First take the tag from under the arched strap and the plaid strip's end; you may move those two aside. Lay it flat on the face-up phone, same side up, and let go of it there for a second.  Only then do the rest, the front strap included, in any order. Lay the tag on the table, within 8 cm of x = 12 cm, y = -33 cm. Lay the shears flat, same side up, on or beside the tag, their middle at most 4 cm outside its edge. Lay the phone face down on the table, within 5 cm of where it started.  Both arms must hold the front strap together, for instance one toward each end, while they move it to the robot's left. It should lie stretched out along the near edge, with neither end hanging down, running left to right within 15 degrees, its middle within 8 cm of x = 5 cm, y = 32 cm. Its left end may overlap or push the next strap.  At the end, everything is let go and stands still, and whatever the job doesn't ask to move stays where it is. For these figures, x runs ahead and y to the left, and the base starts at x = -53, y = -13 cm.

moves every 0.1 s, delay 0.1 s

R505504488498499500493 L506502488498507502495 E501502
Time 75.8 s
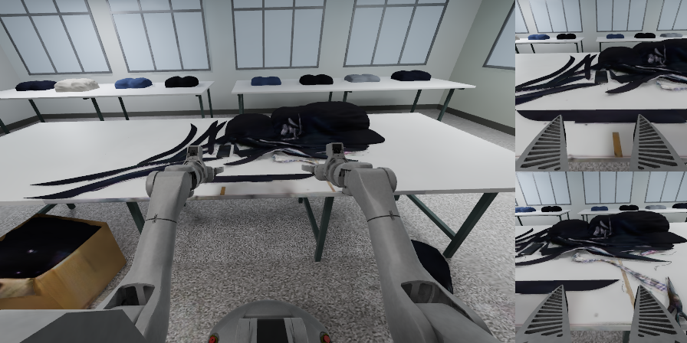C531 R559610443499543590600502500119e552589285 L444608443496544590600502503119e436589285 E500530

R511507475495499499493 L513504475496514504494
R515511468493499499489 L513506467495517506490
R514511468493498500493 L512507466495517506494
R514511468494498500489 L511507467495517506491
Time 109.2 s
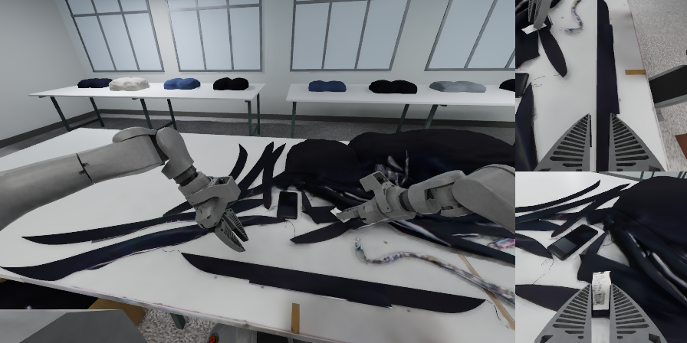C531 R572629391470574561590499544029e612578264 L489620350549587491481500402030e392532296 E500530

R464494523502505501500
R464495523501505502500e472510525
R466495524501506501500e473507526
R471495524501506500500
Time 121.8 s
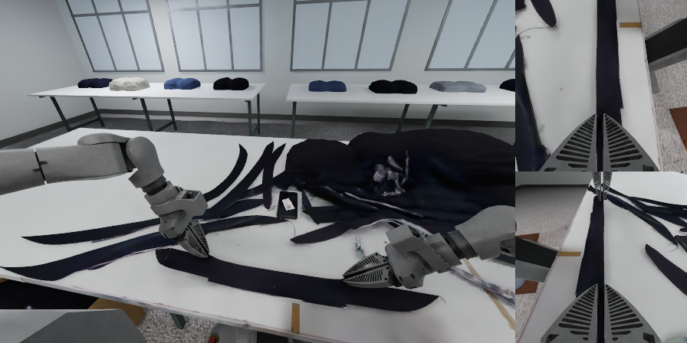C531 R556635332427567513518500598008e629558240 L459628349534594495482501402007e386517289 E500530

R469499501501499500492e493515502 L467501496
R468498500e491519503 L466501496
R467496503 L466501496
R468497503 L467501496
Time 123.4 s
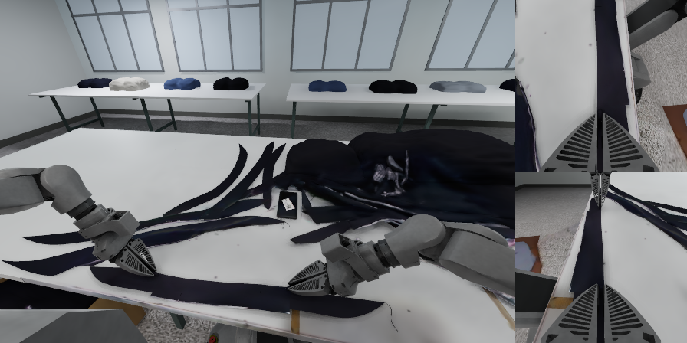C531 R520640330427567512516500599008e620572246 L420639343544589492484499401007e382518280 E500530

R500503503 L501501507501500497494
R499503503 L500507500500500497494
R500504503 L500508498500500497494
R500503504 L500506499
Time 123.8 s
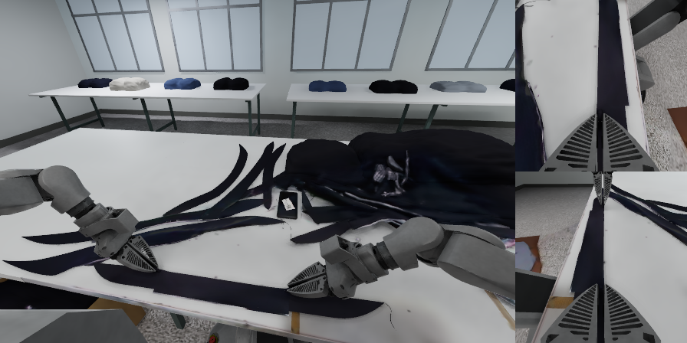C531 R520641329427567512516500599008e620573245 L420640346548588494484501401007e383519283 E500530

R500501504 L501503499
R501500503 Le502499506
R501500503 Le502499505
R500500503 L501496505
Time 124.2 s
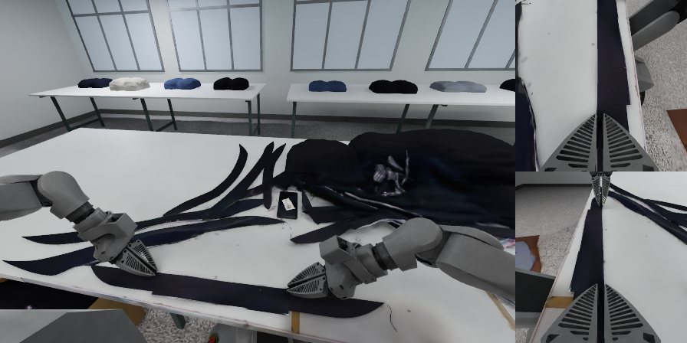C531 R520642330427567512516500599008e619573245 L420642344549587493485500401007e384520284 E500530

R500500503 L501498504
R500500502 L500502498
hold
hold
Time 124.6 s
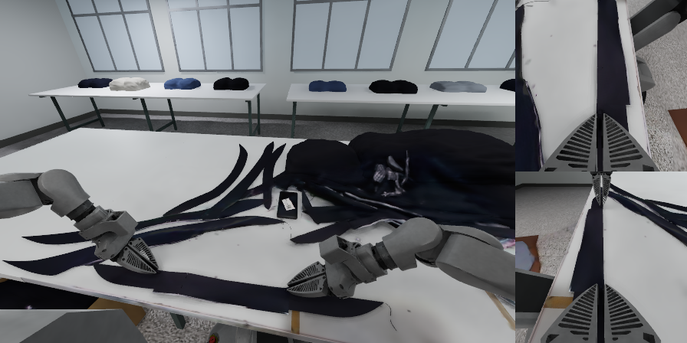C531 R520642330427567512516500599008e619573246 L420641345549587494484501401007e384520285 E500530

hold
hold
hold
R500500500500500500519 L500500500499500499520
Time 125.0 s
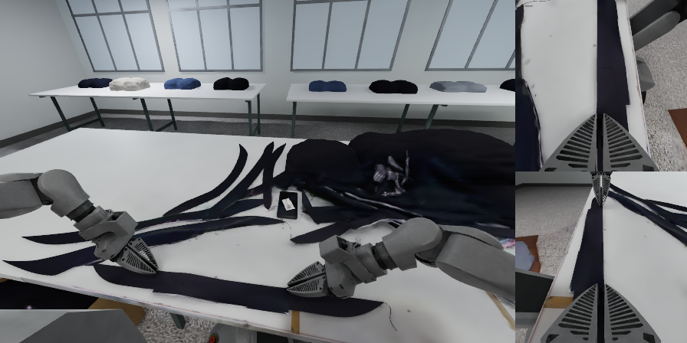C531 R520642330427567512516500599008e619573246 L420641345549587493484501401007e384519285 E500530

R500500500500500500518 L500500500499500499520
R500500500500500500516 L501500499500500500517
hold
hold
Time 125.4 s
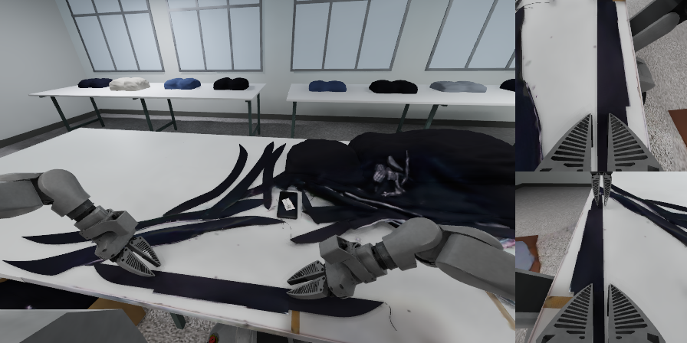C531 R520642330427567512516500599024e619573246 L421641345550587493484502401025e384520285 E500530

hold
hold
R500485501 L502486502
R501471503 L504471503
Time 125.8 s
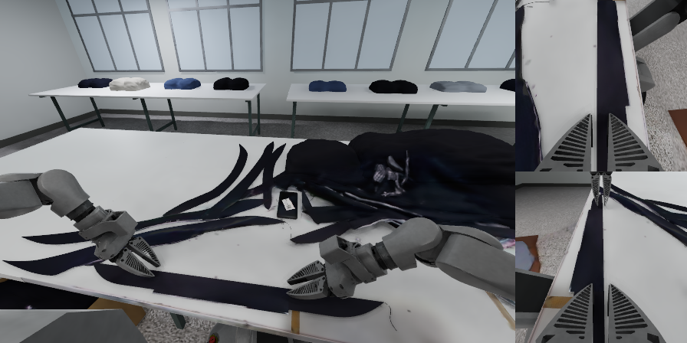C531 R520642330427567512516500599024e619573246 L420641345549587493484501401026e384520285 E500530

R502469510499503500500 L511467512501495498506
R503475515498506500500 L517471519502490497506
R504484526499511500500 L522482523503486497511
R503492533499514500500 L526490527503484496508
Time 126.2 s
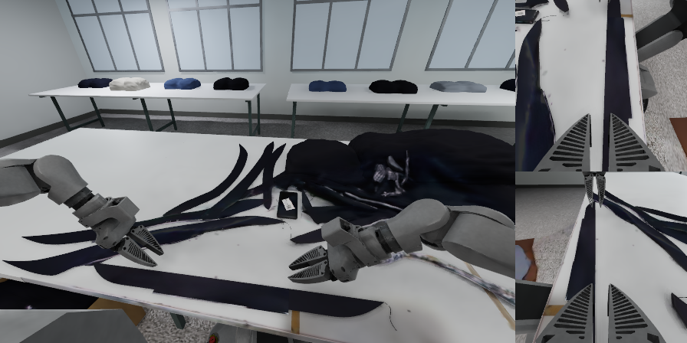C531 R521631337428568517523500597024e620572249 L426630349552586498493502400032e382515280 E500530

R503496534499515500505 L527494526502484495512
R502497534499514500505 L526495525502484495509
R501499533498514500505 L526495524502483496513
R502498534499515500500 L526495523502483496509
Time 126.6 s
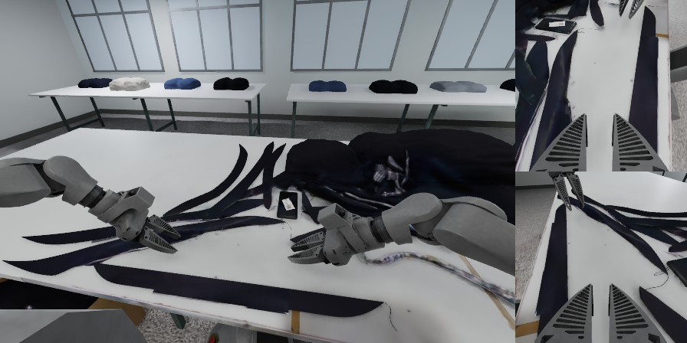C531 R523630349433569529540499592028e617576251 L435628359556582512513505401044e381515277 E500530

R503497535499515500500 L527488531504483496512
R501498532498514501500 L527481538506484496509
R501497534499514501505 L527490529504484496513
R501498534499514500505 L527496523502484496509
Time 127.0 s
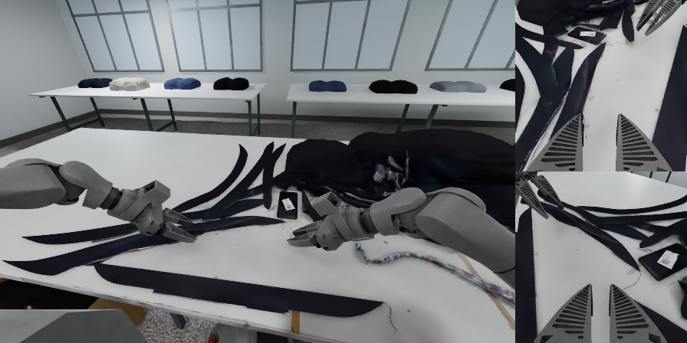C531 R526630366443569544560499580031e607584258 L447626372555578530540507409061e381512277 E500530

R501499533498514500505 L528497522502484496512
R502498534499515501500 L528498521501484496509
R502498535499515501500 L529498521501485496512
R501500533499514500500 L529497521502485496509
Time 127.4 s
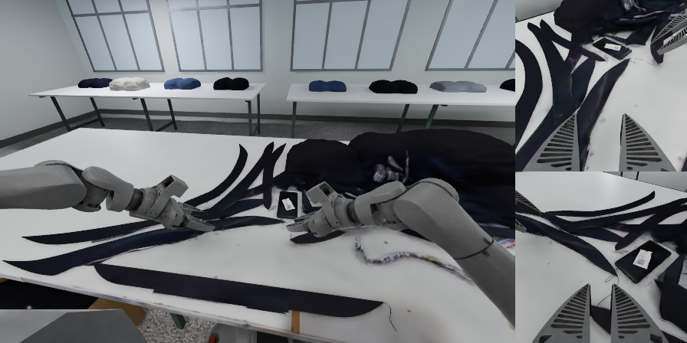C531 R527630378452570553574500567035e597589264 L456624381551574544559506420074e382512279 E500530

R501499534499514500500 L529496522502485496512
R501499534499515500500e466503524 L530496522502485496509
R501499534498515500506e475497526 L531495523502485495512
R501499534498514501506 L532495523503485495509
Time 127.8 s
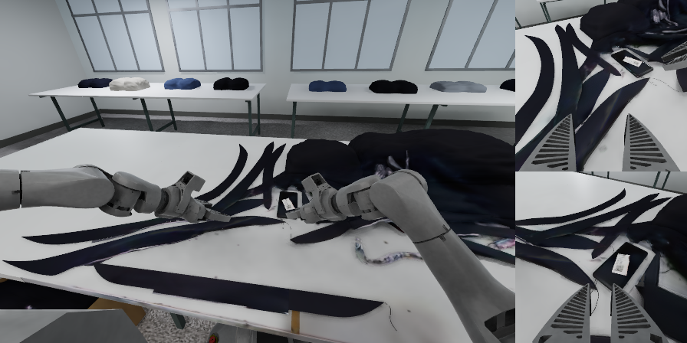C531 R529630394467571562588499547037e580592273 L467623392542569558579504438090e386514288 E500530

R504498535499514500506 L532496523503485495513
R499499532499513501500 L533496522502485495509
R495499518499507501500 L523497512501491497505e516504522
R495503516499505501500 L512499503
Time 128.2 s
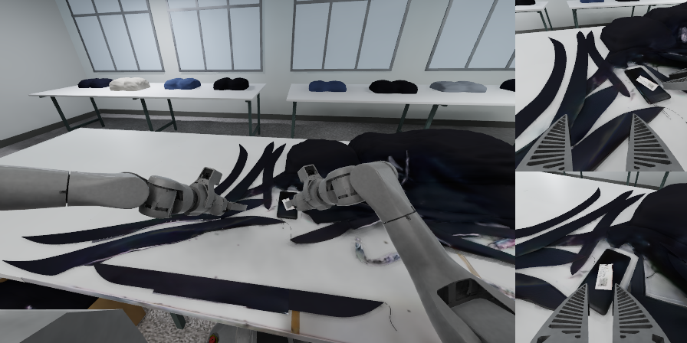C531 R531630408479572566595500530042e570590282 L477621401532565569590501456103e392517299 E500530

R500508519500505500500e495495511 L503498501
R499509520500505500500e498494511 L501497502
R500504511500503500500 L500498501
R499504507 L500498501
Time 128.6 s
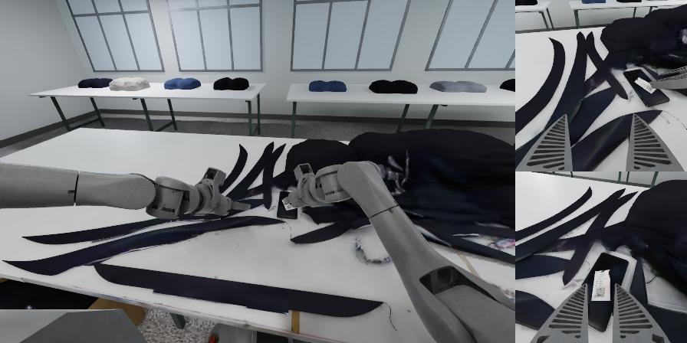C531 R532633414485572567597499523042e567589286 L479621402532565569590501457103e393517301 E500530

R495508505
R497509506e511497505
R500507506e512496505
R503504506
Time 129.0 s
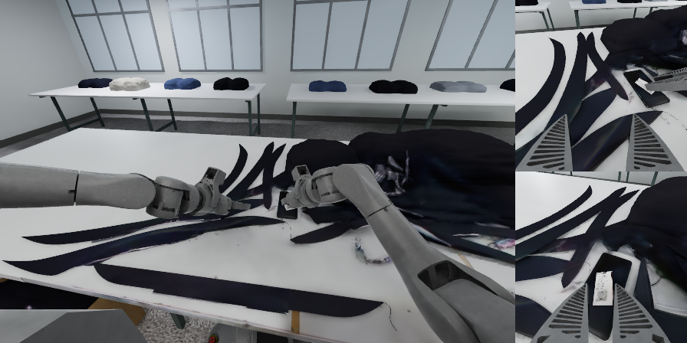C531 R530636417484572567597499523042e568588287 L479621402532565569590501457103e393517301 E500530

R500504504
R498506503
R498506503
R500504503e509497504
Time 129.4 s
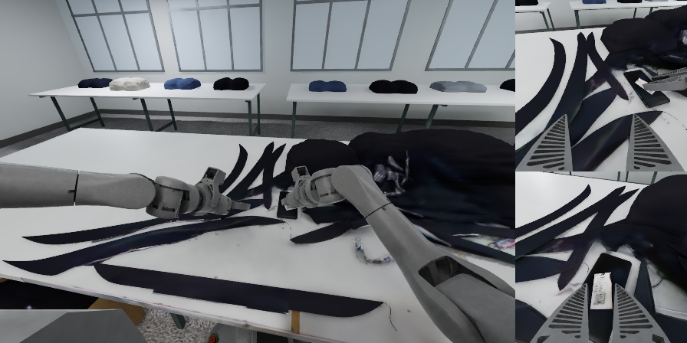C531 R530638418485572567597500523043e570587288 L479621402532565569590501457103e393517301 E500530

Re509497503
R503499502
hold
hold
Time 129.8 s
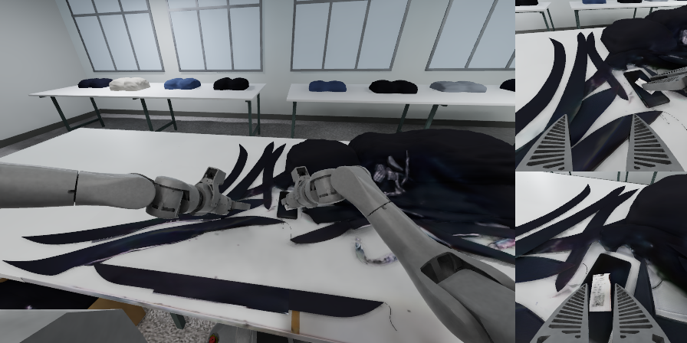C531 R530639419485572568597499523043e571586289 L479621402532565569590501457103e393517301 E500530

hold
hold
hold
hold
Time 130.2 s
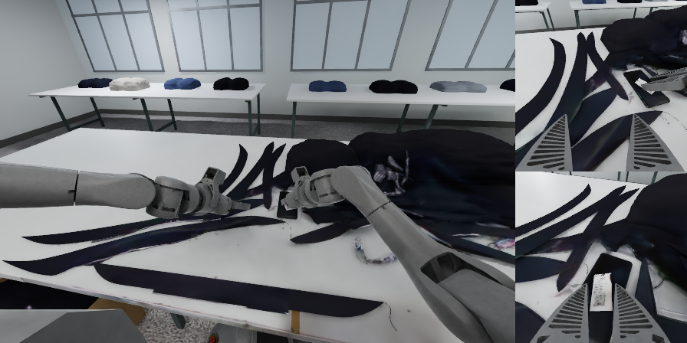C531 R530639419484572568597499523043e571586289 L479621402532565569590501457103e393517301 E500530

hold
R501501500
R501501499
R500502499
R499503499
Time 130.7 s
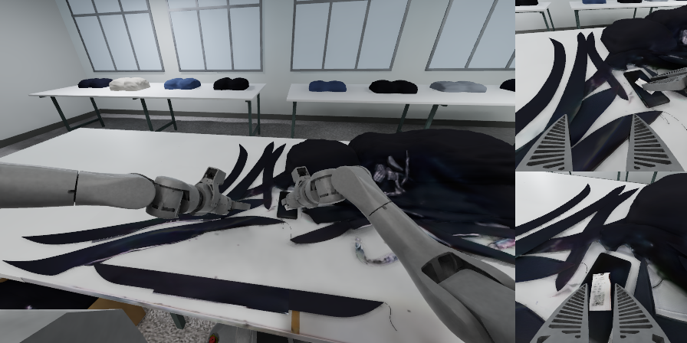C531 R530639419485572568597499523043e572586289 L479621402532565569590501457103e393517301 E500530

R499503499
R499504498e507498501
R499504499e508498501
R504501502
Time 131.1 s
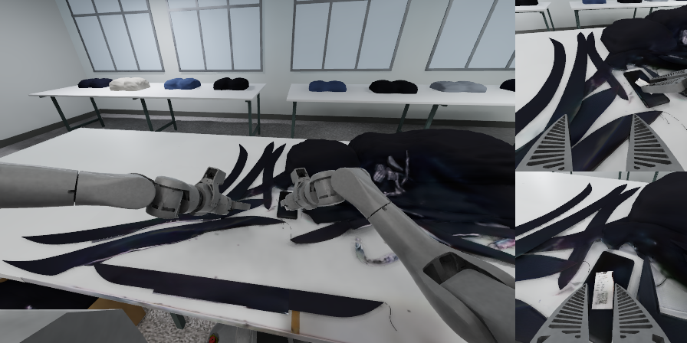C531 R529640418484572567597500523043e573586289 L479621402532565569590501457103e393517301 E500530

R502500501
R500502500
R499502500
R500503500
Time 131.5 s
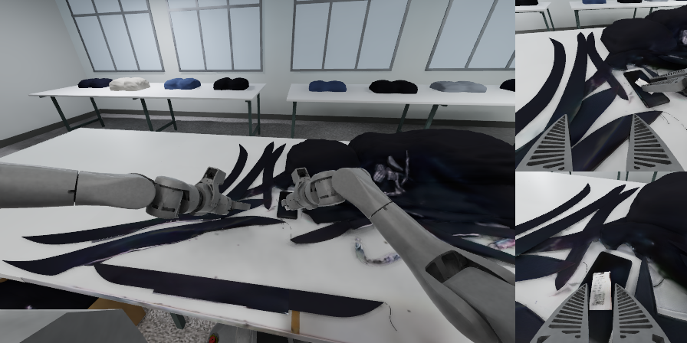C531 R530640419484572567597500523043e574586289 L479621402532565569590501457103e393517301 E500530

R499502500
R499502500e506498501
R500503499e507498502
R502503500
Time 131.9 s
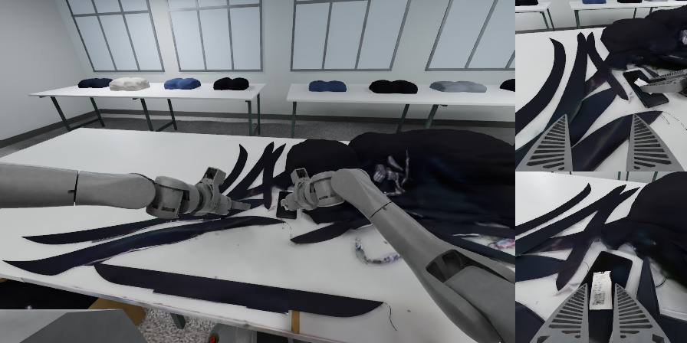C531 R529640419484572568597500523043e575586289 L479621402532565569590501457103e393517301 E500530

R500500500
R500500500
hold
hold
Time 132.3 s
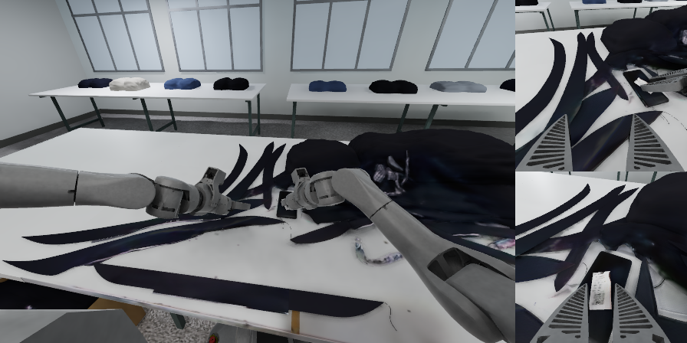C531 R530640420485572568597500523043e576585290 L479621402532565569590501457103e393517301 E500530

R499502499
R499502499
R499502499500500500495
R499501499500500501495
R499501499500500500494
R500501499500500500494
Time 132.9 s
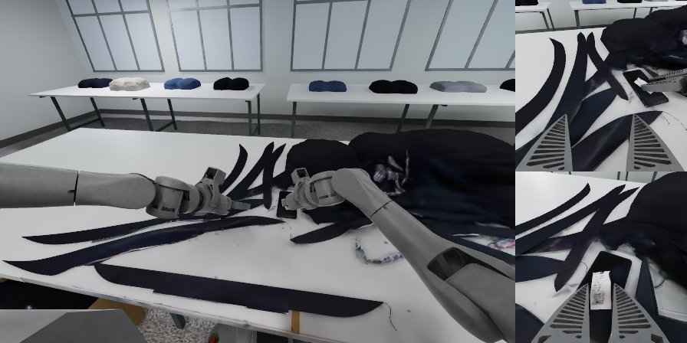C531 R530640420484572568597500523038e576585290 L479621402532565569590501457103e393517301 E500530

R500501499500500500494
R500501499500500500494
R501501500500500500494
R501501500500500500494
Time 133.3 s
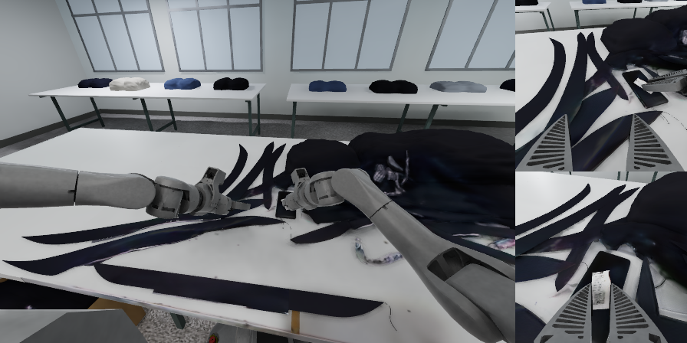C531 R530640420484572568597500523030e576585290 L479621402532565569590501457103e393517301 E500530

R500501500500500500494
R500501500500500500495
R500501500500500500507
hold
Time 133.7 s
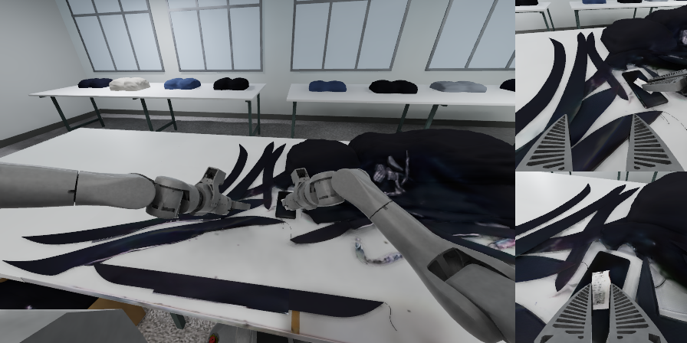C531 R529640420484572568597500523029e576585290 L479621402532565569590501457103e393517301 E500530

hold
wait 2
R502491497
R504482494
R507473490
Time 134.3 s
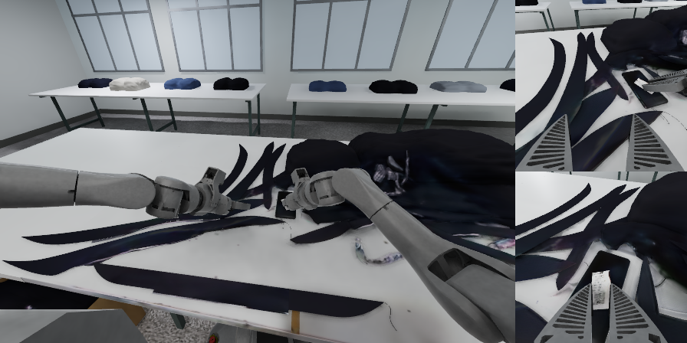C531 R530639419484572568597500523029e576586289 L479621402532565569590501457103e393517301 E500530

R509470485
R515477479
R518485475e526502486
R523495473e534501481
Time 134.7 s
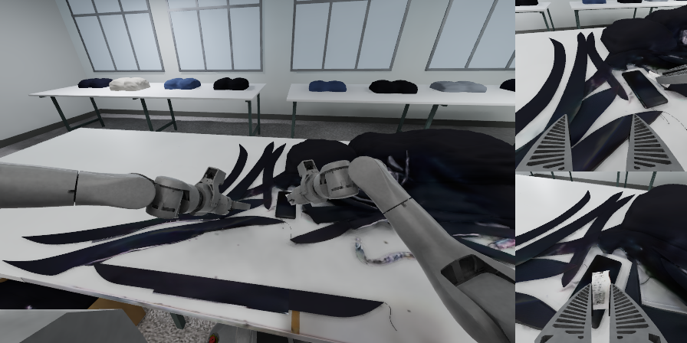C531 R534629412483572567597501523029e579586287 L479621402532565569590501457103e393517301 E500530

R529497476
R528499475
R525501473
R525502471e535495473
